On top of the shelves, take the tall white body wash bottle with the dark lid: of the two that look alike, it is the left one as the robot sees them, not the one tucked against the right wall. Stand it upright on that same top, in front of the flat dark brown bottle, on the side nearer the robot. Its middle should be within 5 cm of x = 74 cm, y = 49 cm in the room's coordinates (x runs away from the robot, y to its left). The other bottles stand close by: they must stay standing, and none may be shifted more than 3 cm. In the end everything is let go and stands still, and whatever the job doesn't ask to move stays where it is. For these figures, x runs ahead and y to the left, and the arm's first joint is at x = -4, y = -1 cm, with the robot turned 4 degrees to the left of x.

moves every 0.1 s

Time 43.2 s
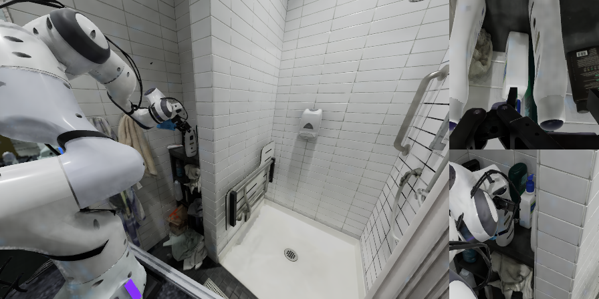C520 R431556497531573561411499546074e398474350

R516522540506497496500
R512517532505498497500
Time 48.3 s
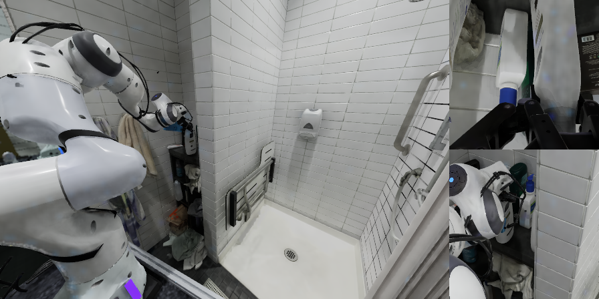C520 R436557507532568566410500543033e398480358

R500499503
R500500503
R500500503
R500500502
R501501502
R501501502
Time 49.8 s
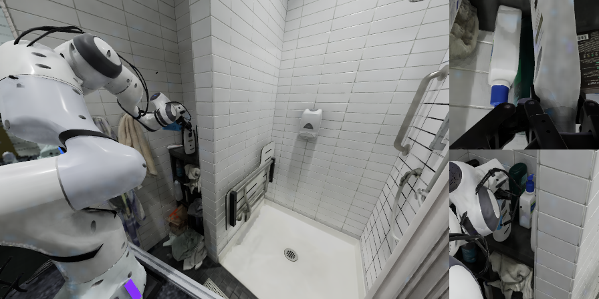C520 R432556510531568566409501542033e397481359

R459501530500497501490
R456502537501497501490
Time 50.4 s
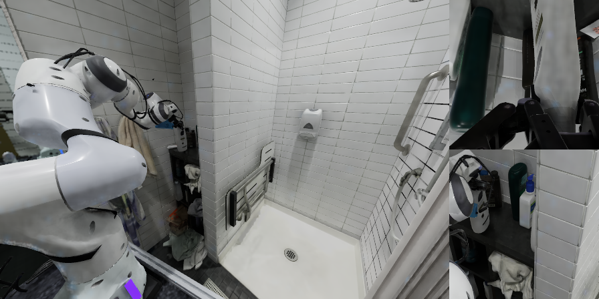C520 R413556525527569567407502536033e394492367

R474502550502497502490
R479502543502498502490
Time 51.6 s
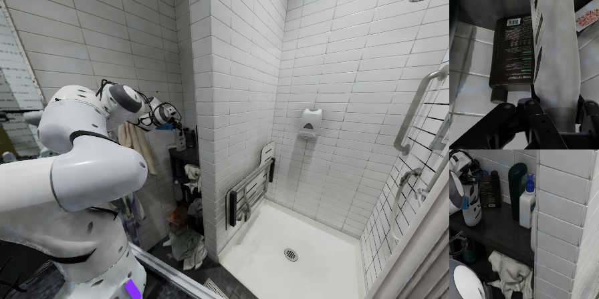C520 R406561539526568568406503533033e396509378

R497502503501500504490
R497502503501500504490
R497502503501500504490
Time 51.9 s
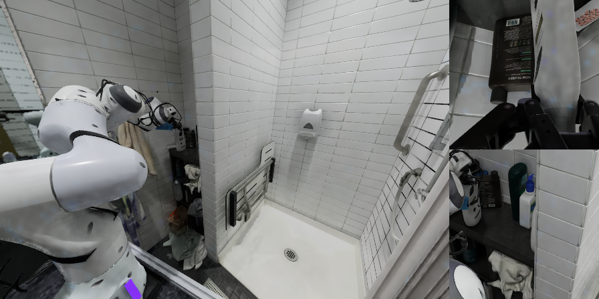C520 R406561539526568568406502534033e396509378

R497502503
R498502502
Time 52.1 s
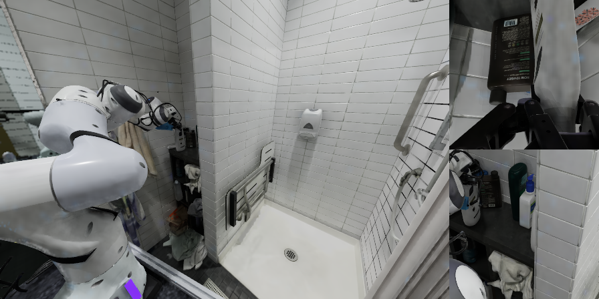C520 R406561539525569568406500534033e397510378

R498502502
R499502501
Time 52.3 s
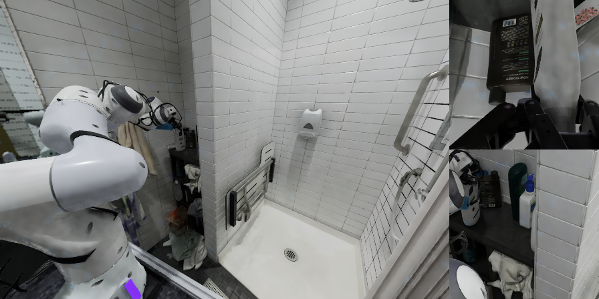C520 R405561539524569568406500534033e397510378

R499502501
R499502500
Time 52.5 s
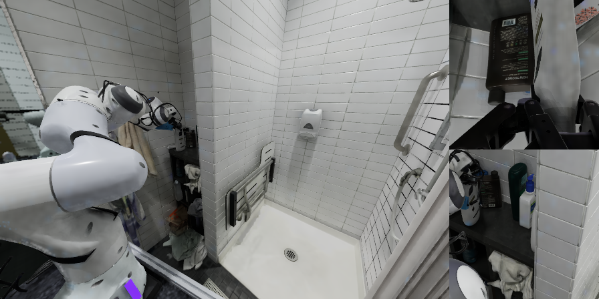C520 R405561539524569569406500534033e397510378

R499502500
hold
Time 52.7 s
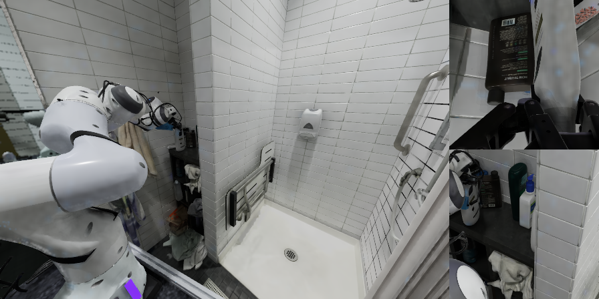C520 R405561539524568569406500533033e397510378

hold
R500502499
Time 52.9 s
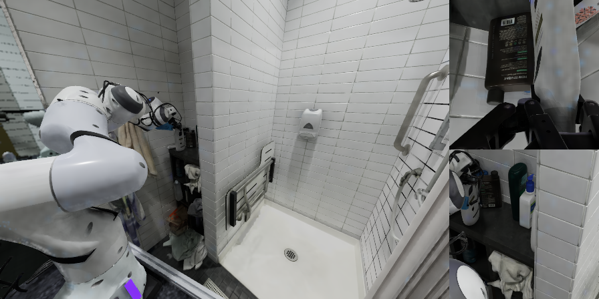C520 R405561540524568569406500533033e397510378

R500502499
R501502499
R501502499500500500540
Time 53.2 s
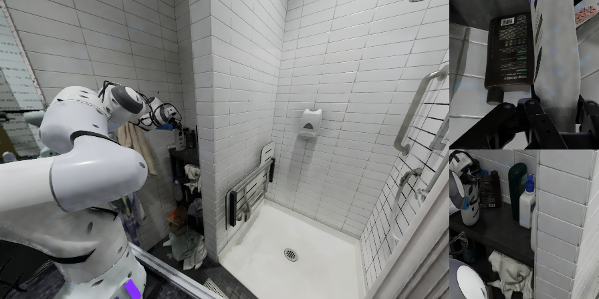C520 R405561540524568569406500533033e397510378

R501502499500500500540
R501502499500500500540
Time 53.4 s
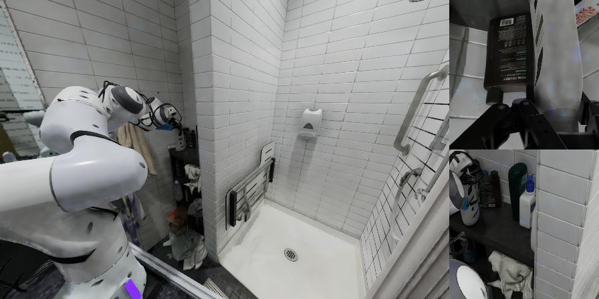C520 R405562540524568569406499533047e397510378

R501501499499500499532
R502499498499500499523
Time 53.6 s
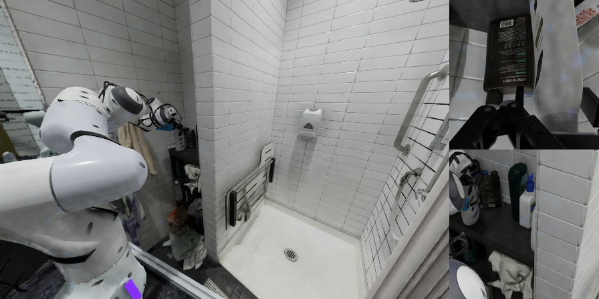C520 R405562540524568569406499533066e397511379

R502498499500500499513
R501497499
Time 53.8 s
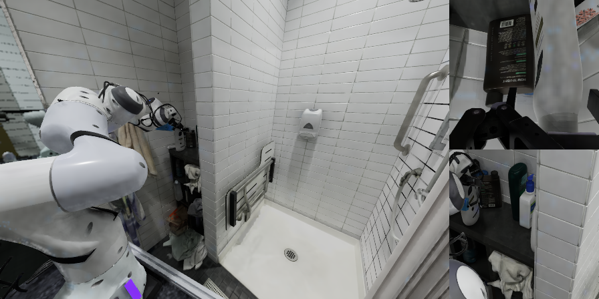C520 R405562540524568569406499533075e397511379

R501497499
R502498499
R501498499
R501498499
R501498499
R501498498
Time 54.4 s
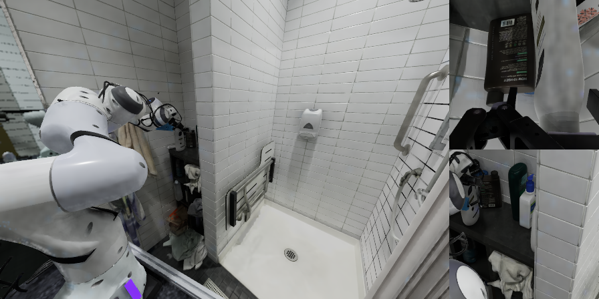C520 R405562540524568569406500533074e397511379

R500498498
R498496493
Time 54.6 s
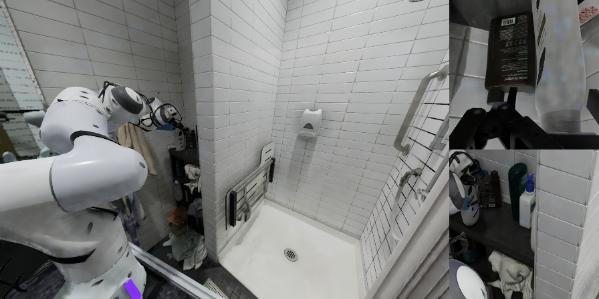C520 R405562540524568569406500533074e397510378

R496494488
R491488475
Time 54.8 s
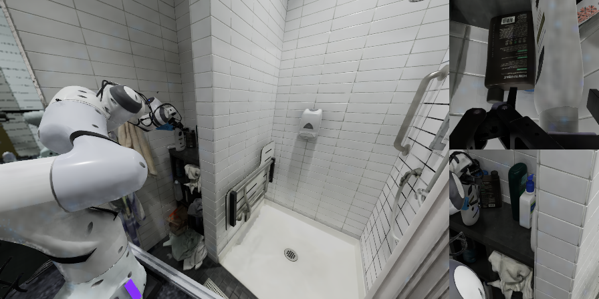C520 R405561539524567570406500533074e396509377

R488483463
R484476448
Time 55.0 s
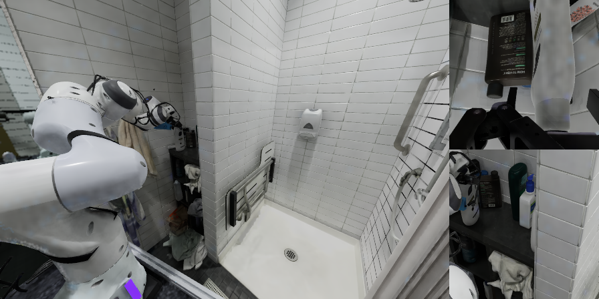C520 R403557536525566571405501532074e393505374

R482473436497501502500
R483474433497501502500
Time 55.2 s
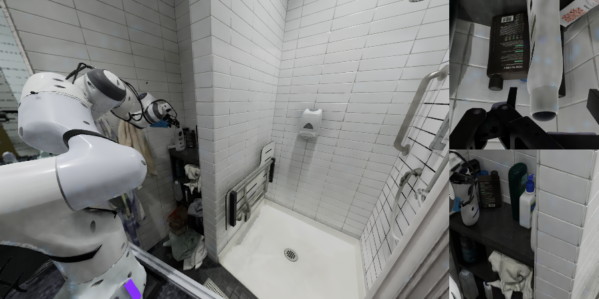C520 R399552529525566571405501532074e388498368

R485478433497501502500
R490486445497501503500
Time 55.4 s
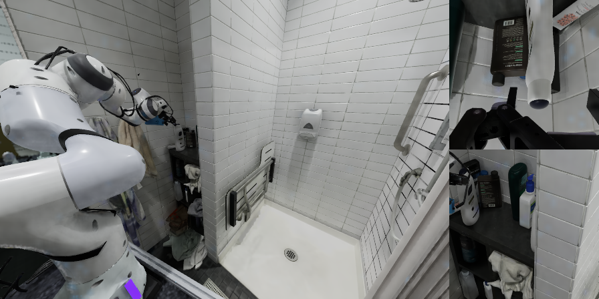C520 R397547521525567570405502532074e385490361

R494493457498502503500
R498499473498502502500
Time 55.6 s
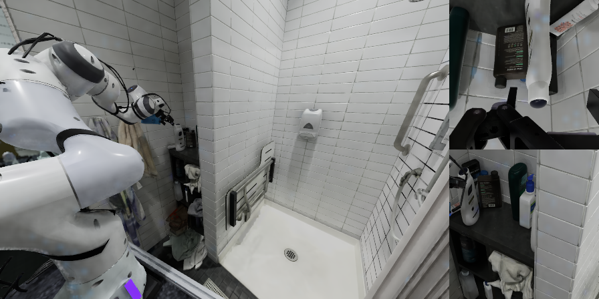C520 R395546515524568569405501532074e384486356

R501501485
R502502493
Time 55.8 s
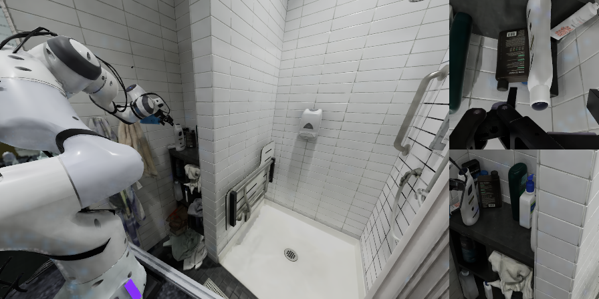C520 R395546513524569569405501532074e384484354

R501501497
R500500498
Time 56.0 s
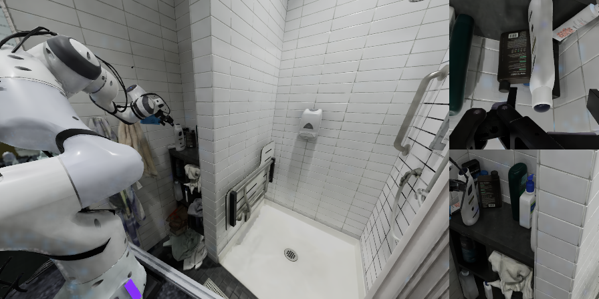C520 R396547513524569568406501533074e384484354

R499499498
R499498499
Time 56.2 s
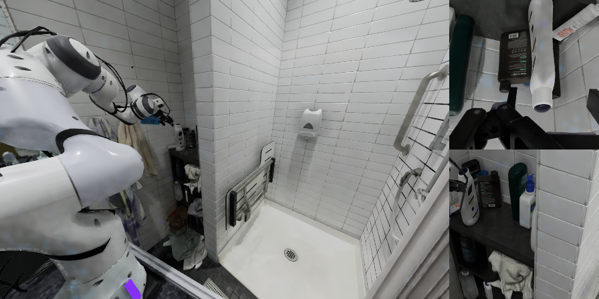C520 R396547512525569568406501533074e384484354

R499498499
hold
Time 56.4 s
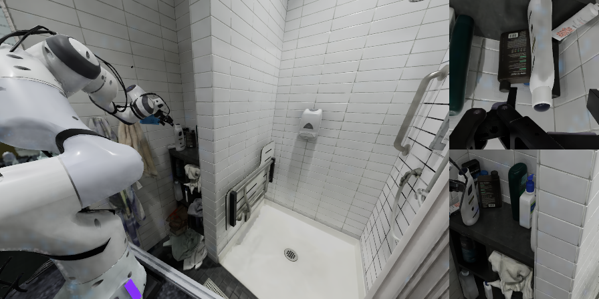C520 R395546512525568569406500533074e384484354

hold
hold
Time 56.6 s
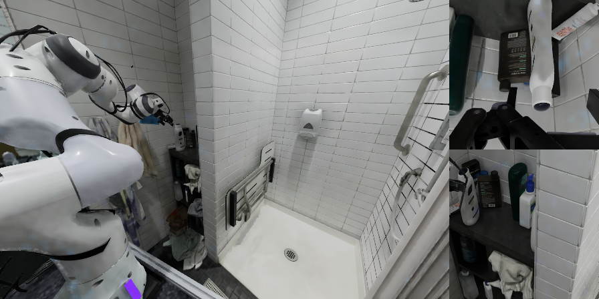C520 R395546512525568569406500533074e385484354

hold
hold
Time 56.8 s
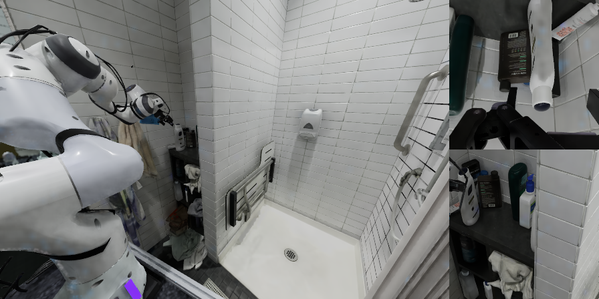C520 R395546512525569569406500533074e385484354

hold
hold
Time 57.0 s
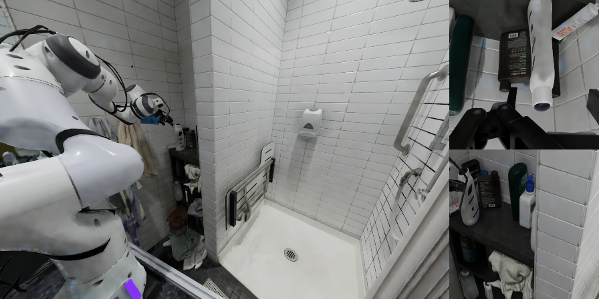C520 R395546512525569569406500533074e385484354

hold
hold
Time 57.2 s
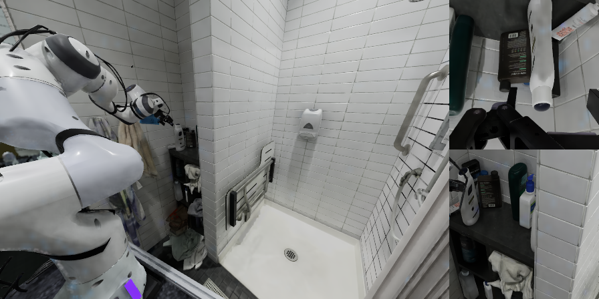C520 R395546512525569569406500533074e385484354

hold
hold
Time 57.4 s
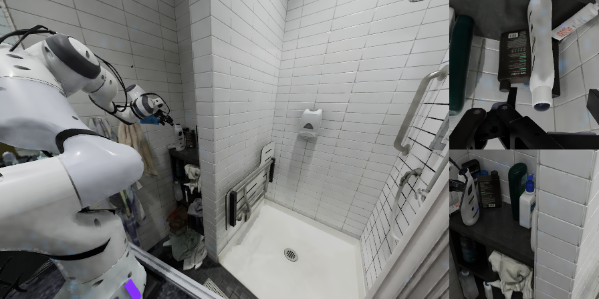C520 R395546512525569569406500533074e385484354

hold
hold
